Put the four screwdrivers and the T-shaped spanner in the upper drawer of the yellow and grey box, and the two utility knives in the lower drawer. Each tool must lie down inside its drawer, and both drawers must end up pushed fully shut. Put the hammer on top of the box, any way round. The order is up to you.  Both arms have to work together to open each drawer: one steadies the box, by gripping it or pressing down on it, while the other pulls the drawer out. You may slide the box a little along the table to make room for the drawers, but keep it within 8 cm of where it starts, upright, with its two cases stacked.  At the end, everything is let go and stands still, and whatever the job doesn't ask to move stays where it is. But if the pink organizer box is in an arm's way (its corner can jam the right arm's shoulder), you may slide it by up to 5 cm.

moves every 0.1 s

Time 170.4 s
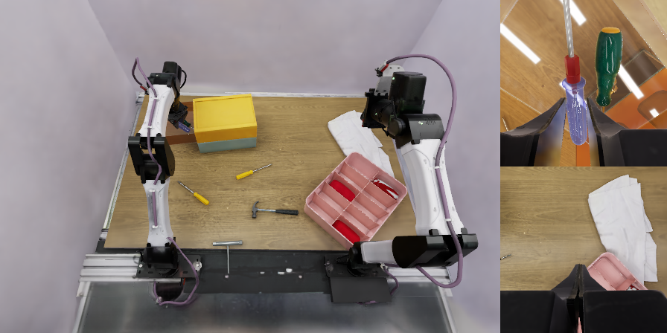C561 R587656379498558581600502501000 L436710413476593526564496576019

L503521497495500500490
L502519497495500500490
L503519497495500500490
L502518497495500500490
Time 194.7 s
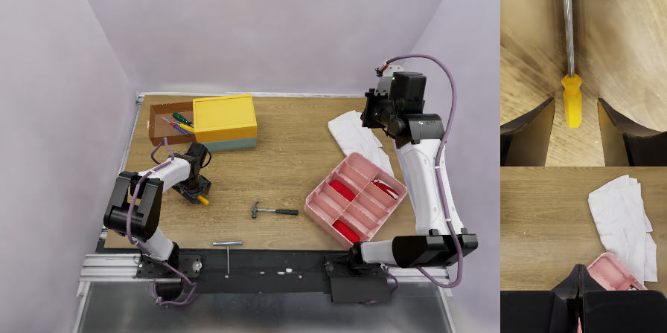C561 R587656379498558581600502501000 L459737348490599513562496578043

L499505498
L498502499
L498502500
L498502500
L498502500
L498502500
L498502500
L498502500
L498502499
L498502499
L498502500
L498502500499500501460
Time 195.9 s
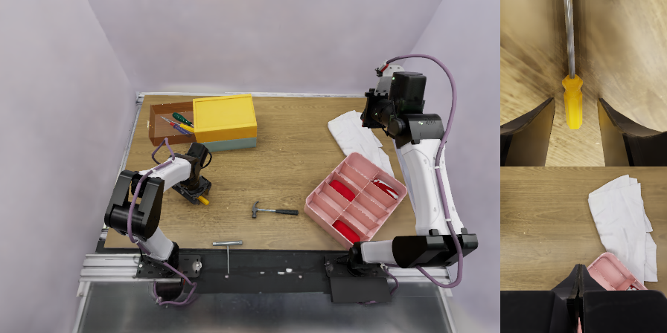C561 R587656379498558581600502501000 L459737348490599512562497578038

L498502500499500501460
L499502501500500500468
L500501503501500500484
L500501503501500500484
L500501503501500500484
L500496503
L500490503
L500472502
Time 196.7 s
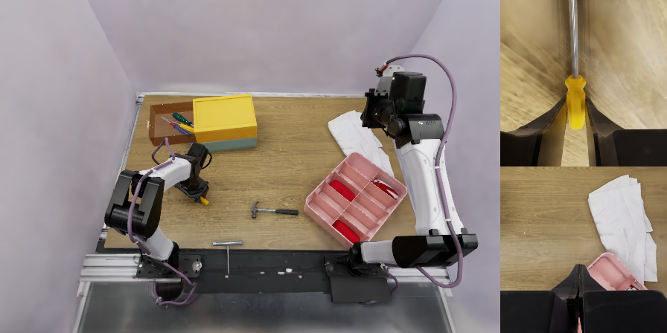C561 R587656379498558581600502501000 L458737347489599511562498578017

L500455502502501500490
L500434505504502499490
L500419506507503498490
L497415511507503499490
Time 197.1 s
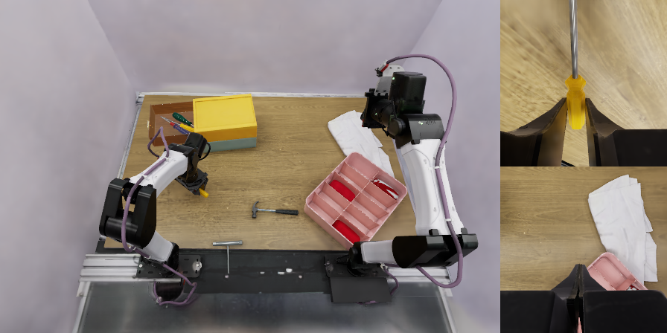C561 R587656379498558581600502501000 L459722351490598516562494578017

L493419514506504500490
L488429523504504501490
L484435530503505501490
L481441536502505501490
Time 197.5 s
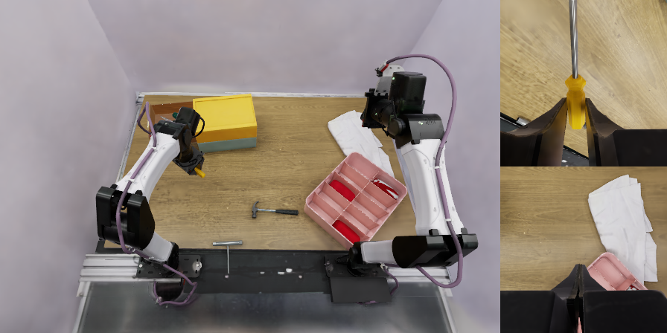C561 R587656379498558581600502501000 L458701361492597524564487576017

L482445538502505501490
L485445537502506500490
L487443537503506500490
L486444537503507499490
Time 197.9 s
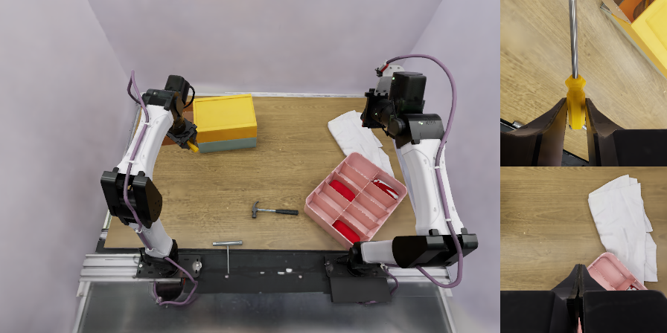C561 R587656379498558581600502501000 L454686377491595529566484574017

L485446537503507499490
L476459538505507498490
L469470539507507498490
L462491536506507498490
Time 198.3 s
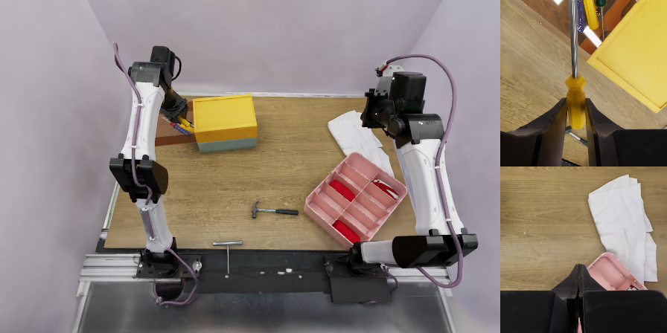C561 R587656379498558581600502501000 L446676393492593536568479570017

L460502539507507499490
L467518539505508499490
L474526542506509498490
L485522537507508498490
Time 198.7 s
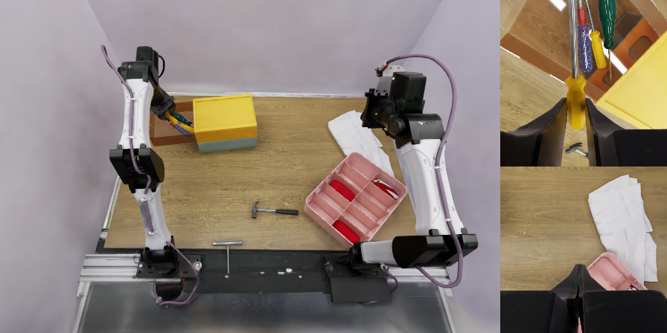C561 R587656379498558581600502501000 L434687403492594534569480569017

L491515529507507498490
L496503518506506498490
L498495511506505498490
L498491507505504498490
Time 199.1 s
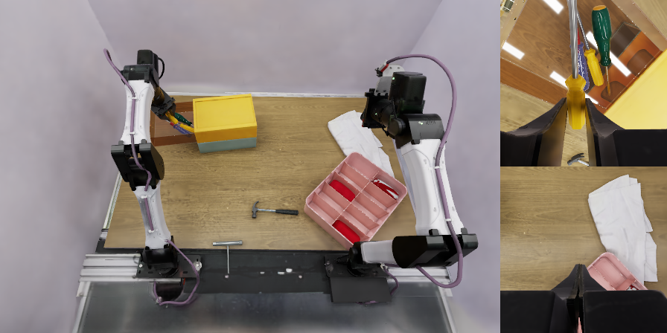C561 R587656379498558581600502501000 L433692407494593536572479566017

L498488505505503498490
L498488504505502498490
L497488504505502498490
L497489504504502498490
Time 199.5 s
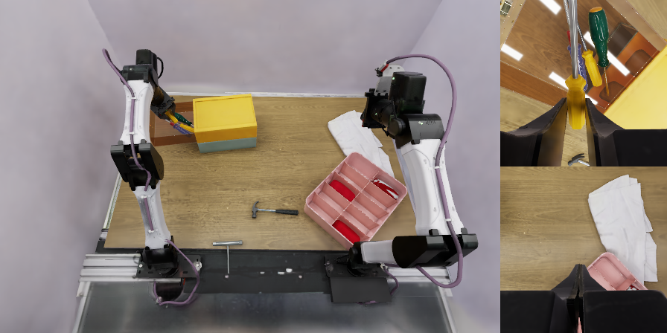C561 R587656379498558581600502501000 L433692408495593537572478565017

L498489502504501499490
L500490501503501499490
L502492501
L502492500
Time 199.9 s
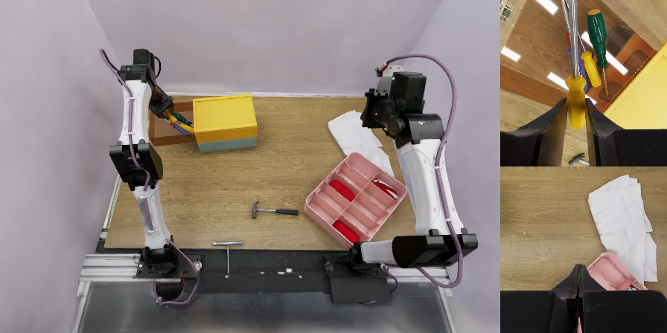C561 R587656379498558581600502501000 L432691408497592538573476564017

L501492500
L501493500
L501495499
L501497498
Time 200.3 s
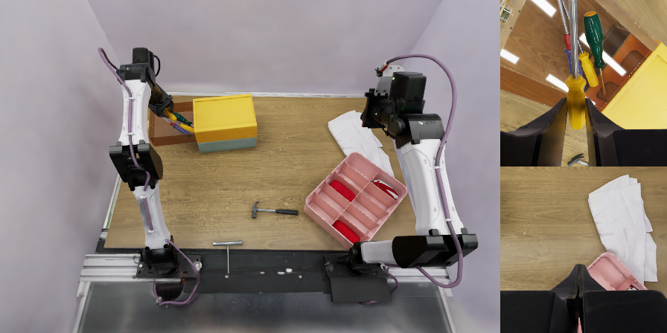C561 R587656379498558581600502501000 L432690409497592540573475564017

L501498498
L501498498
L500498498
L500498498
L500498498
L500498498
L499499498
hold
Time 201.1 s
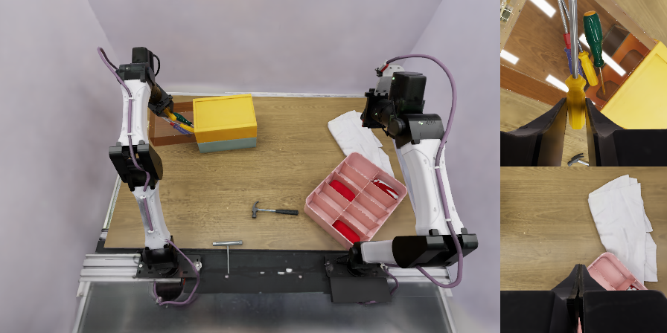C561 R587656379498558581600502501000 L432689409497592540573475564017

hold
L500502499
L500502499
L500502500
L500517499495500500490
L500532499492500500490
L500532499492500500490
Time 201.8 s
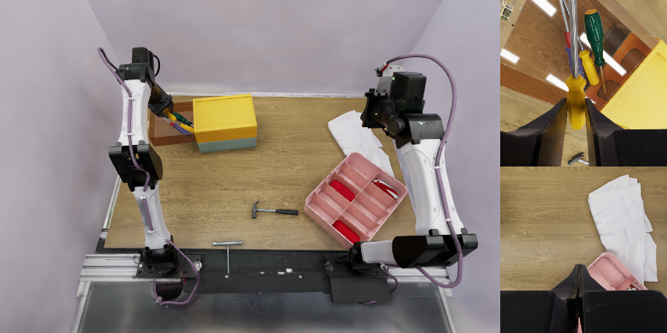C561 R587656379498558581600502501000 L432690408497592538573476564017

L499542499489500500490
L499544502490500500490
L499548503489500500490
L499547503489500500490
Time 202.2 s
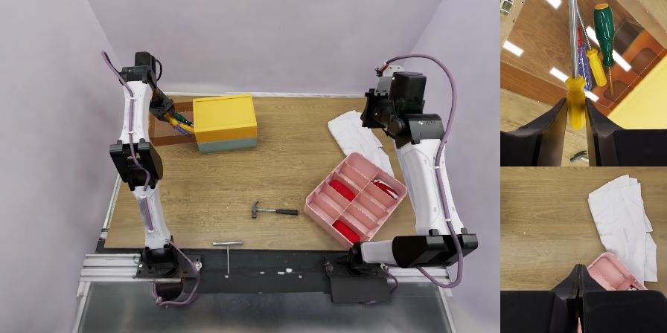C561 R587656379498558581600502501000 L432695407498594533573479565017

L499546503489500500490
L499542503490500500490
L499539502491500500490
L499536501492500500490
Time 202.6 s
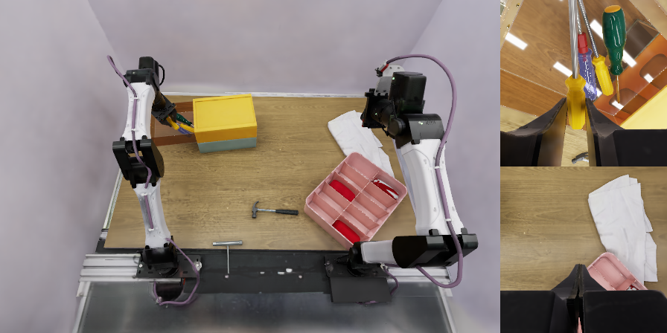C561 R587656379498558581600502501000 L432701407498596528573482566017

L499533501492500500490
L499533501492500501490
L499536501492500500490
L499536501492500500490
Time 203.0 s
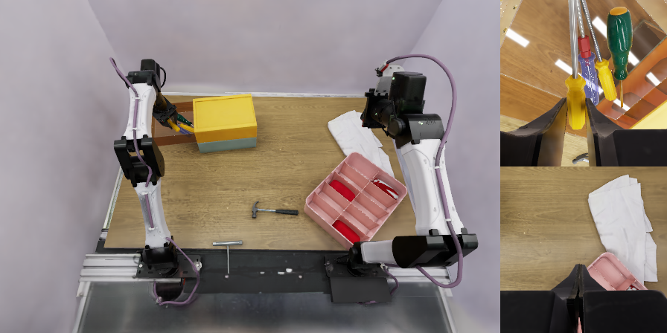C561 R587656379498558581600502501000 L432704408498597526573483567017

L498530500493500501490
L499527500493500501490
L499527500494500501490
L498526500494500501490
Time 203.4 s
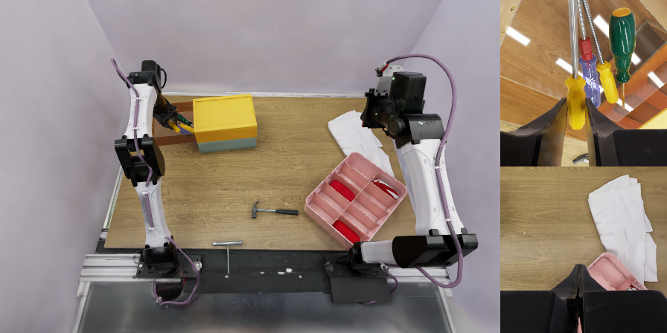C561 R587656379498558581600502501000 L432705408498597525573484567017

L498524500494500501490
L498523500494500501490
L498522500495500501490
L498514500497500501490
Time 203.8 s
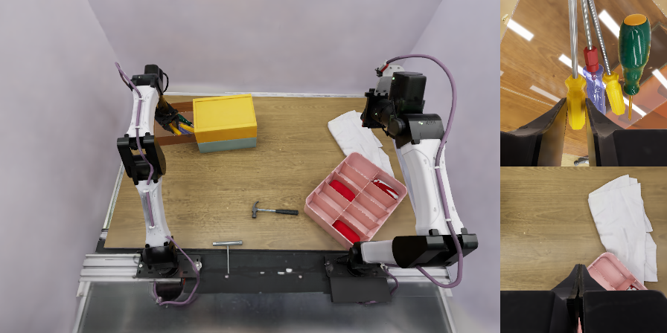C561 R587656379498558581600502501000 L432711408499598520572487568017

L498502501
L499496501
L499496501
L500496501
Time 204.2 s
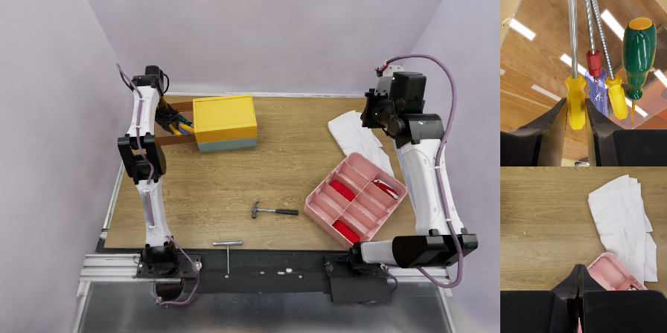C561 R587656379498558581600502501000 L432712407498598519572488568017

L500496501
L500496501
L500496501
L500496501
L500496501
L500497501
L500497501501500500514
L500497501501500500512
L500497501501500500511
L500497501
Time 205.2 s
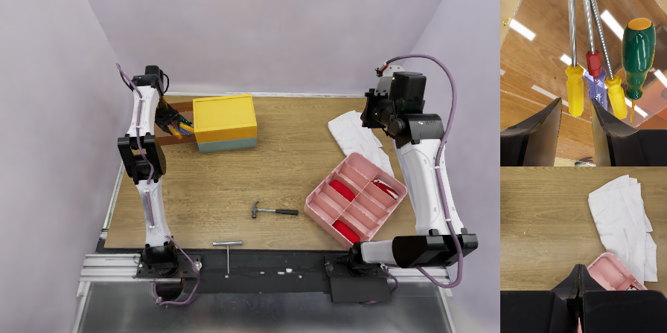C561 R587656379498558581600502501000 L432712408498598519573488568028

L500498500
L500498500
hold
L500494499
L501489499
L501473499505500500500
L501459497508500500500
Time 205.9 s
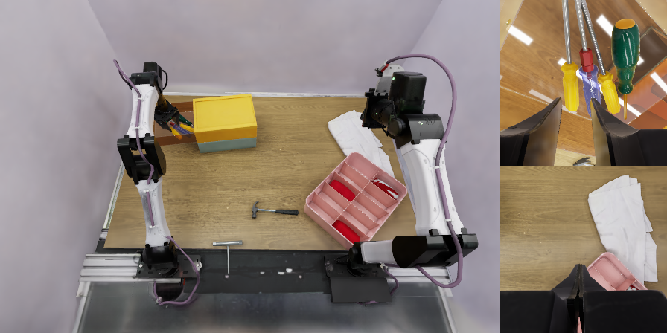C561 R587656379498558581600502501000 L432708409497597524573486567028

L501450494512500500500
L502439493516500500500
L512439481515510500500
L521446471511520501500
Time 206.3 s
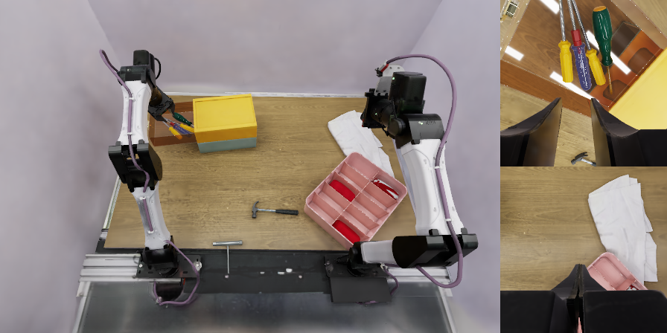C561 R587656379498558581600502501000 L432689405496592539574477563028

L530470460505529502500
L537489454502534503500
R492503503500499500500 L539512448499539503500
R484506506500497500500 L536522449500541504500
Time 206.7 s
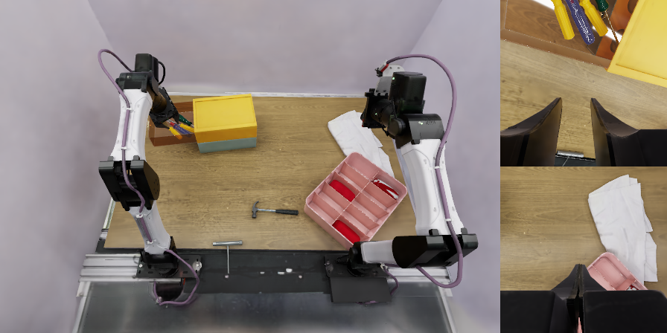C561 R587656379497558581600502502000 L440683389503591540590480538028

R466514515499494500500 L535526450503543503500
R452521523499491500500 L535529450504544503500
R442529530498490500500 L537530449505545503500
R441534533497491499500 L538530448505546502500
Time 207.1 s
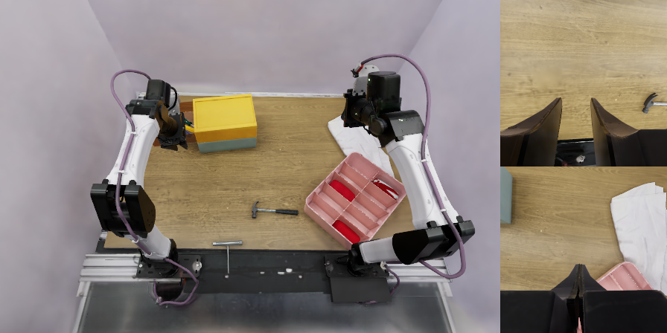C561 R572661384487559580599502514000 L448690370514592537599485499028

R442532534498491499500 L538530447505545502500
R442529534499492500500 L537531445504545502500
R441526534500492500500 L537532444503545502500
R440522535501492501500 L536533442502544503500
